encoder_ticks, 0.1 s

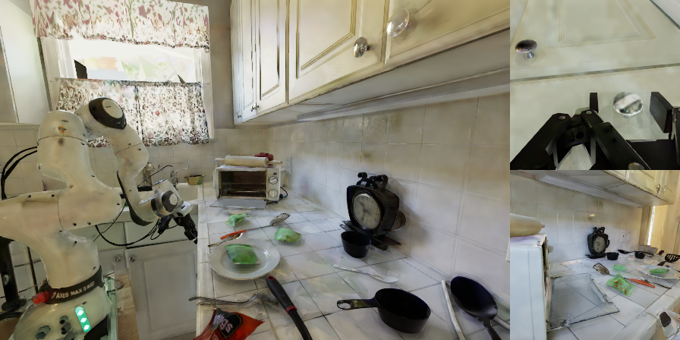R joints -93 -30 131 -152 -14 190 81, 425 256 -130, 42 -3 -91, 33 94 12, 54. Camera 130 -728 368, 55 82 -15, 83 -56 -2
987,1712,3537,324,1893,4204,2964,54

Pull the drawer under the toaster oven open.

969,1679,3557,335,1899,4237,2977,54
